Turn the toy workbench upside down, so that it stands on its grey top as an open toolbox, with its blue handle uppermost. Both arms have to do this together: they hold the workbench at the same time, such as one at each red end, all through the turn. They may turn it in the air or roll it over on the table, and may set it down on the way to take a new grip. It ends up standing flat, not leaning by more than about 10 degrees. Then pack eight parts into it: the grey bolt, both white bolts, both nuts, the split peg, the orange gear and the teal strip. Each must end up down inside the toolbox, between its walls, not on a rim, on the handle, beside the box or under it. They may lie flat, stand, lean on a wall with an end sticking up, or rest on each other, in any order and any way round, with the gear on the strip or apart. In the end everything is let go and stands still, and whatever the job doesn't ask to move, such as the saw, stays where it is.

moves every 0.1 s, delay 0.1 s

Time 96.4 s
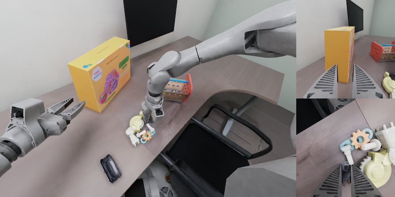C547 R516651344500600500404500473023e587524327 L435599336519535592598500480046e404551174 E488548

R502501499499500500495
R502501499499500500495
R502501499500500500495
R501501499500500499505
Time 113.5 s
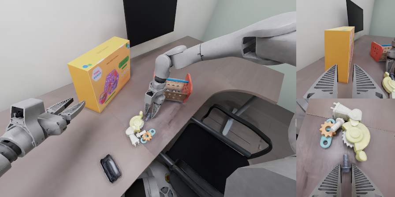C547 R517649355489598482415500553030e589529325 L435599336519535592598500480046e404551174 E488548

R502501500500500500495
R502501500500500499495
R502501499500500499495
R502501499500500499505
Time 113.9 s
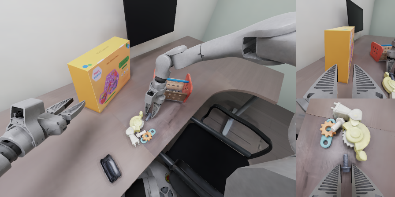C547 R517649355489598482415500553030e589529325 L435599336519535592598500480046e404551174 E488548

R502501500
R501501500
hold
R502501499
R502501499
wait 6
R502494500
R502486501
R501476503
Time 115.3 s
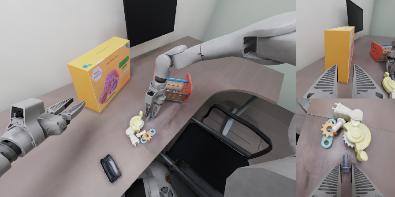C547 R518647354490598482415501553030e590527325 L435599336519535592598500480046e404551174 E488548

R500469503
R503459507504499500500
R506451511507497499500
R521456523517493494500
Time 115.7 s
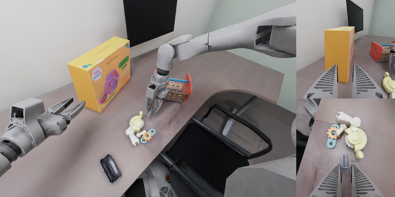C547 R519635355491598484414500552030e593521324 L435599336519535592598500480046e404551174 E488548

R535465532526489489500
R535466534528488489500
R533465534529488490500
R534465533529488490500e518468479
